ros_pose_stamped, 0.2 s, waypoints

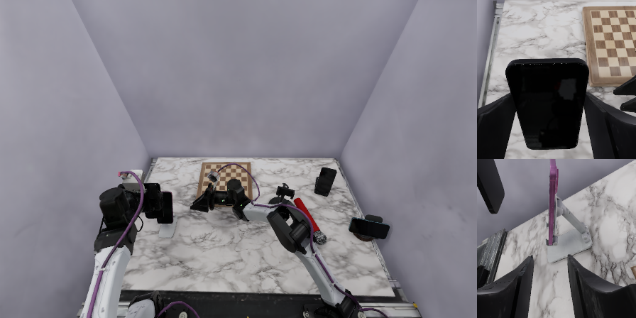R 373 215 136, 4 100 3, 84 -2 -54, 37. L 340 353 261, 95 -2 -30, -1 -100 2, 71. Camera -87 21 884, 70 0 -71, 0 -100 -1
right_pose: {position: {x: 0.3735, y: 0.2147, z: 0.1362}, orientation: {x: -0.616, y: -0.323, z: -0.358, w: 0.623}}
right_gripper: {position: 0.0370}
left_pose: {position: {x: 0.3402, y: 0.3535, z: 0.2608}, orientation: {x: 0.808, y: 0.000, z: 0.590, w: 0.011}}
left_gripper: {position: 0.0712}

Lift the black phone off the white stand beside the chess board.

right_pose: {position: {x: 0.3778, y: 0.2620, z: 0.1280}, orientation: {x: -0.576, y: -0.204, z: -0.430, w: 0.664}}
right_gripper: {position: 0.0372}
left_pose: {position: {x: 0.3360, y: 0.3643, z: 0.2839}, orientation: {x: 0.789, y: -0.006, z: 0.615, w: 0.005}}
left_gripper: {position: 0.0553}
